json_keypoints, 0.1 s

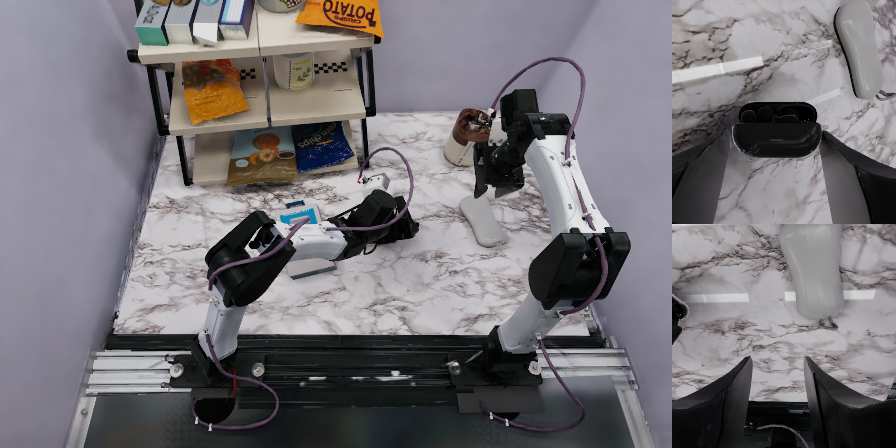R 351 -300 194, 33 1 -94, 3 -100 0, 42. L 327 -121 65, 61 -58 -54, -19 -77 61, 69. Camera -184 54 959, 50 -1 -86, -1 -100 1
{"right": {"points": [311.1, -301.1, 307.6, 350.4, -269.4, 194.4, 352.0, -331.1, 194.5]}, "left": {"points": [253.8, -50.8, 130.4, 318.2, -154.8, 92.7, 335.1, -86.5, 38.2]}}

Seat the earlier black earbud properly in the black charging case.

{"left": {"points": [261.3, -47.0, 123.5, 326.9, -128.6, 60.1, 329.6, -89.9, 31.5]}}
